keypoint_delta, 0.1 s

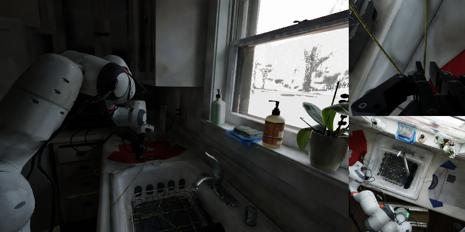R -195 468 914, 0 100 0, -75 0 66, 16. Camera 517, 1 22 98, 100 -3 0

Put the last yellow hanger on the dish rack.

R501513502495500504502500497
